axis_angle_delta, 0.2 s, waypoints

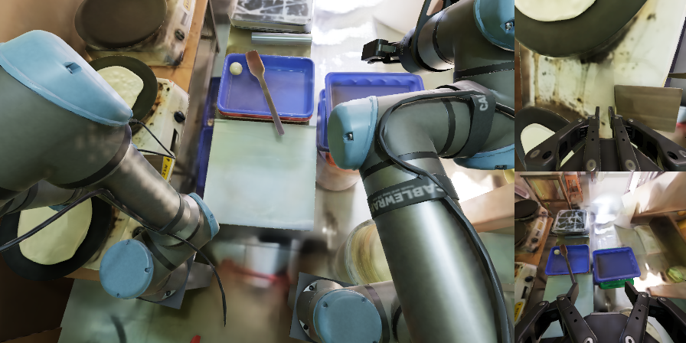R 493 -223 523, 57 6 -82, 8 -100 -2, 88. L 282 485 127, -6 25 -97, 22 -94 -26, 20. Camera 44 -53 965, 34 9 -93, 21 -98 -2

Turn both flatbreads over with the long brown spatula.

right position: 9.7 7.2 -7.0; rotation: 0.14 -0.61 0.78 4.0
left position: -0.1 -0.1 -0.1; rotation: -0.08 -0.01 -1.00 0.6; gripper: 2.0
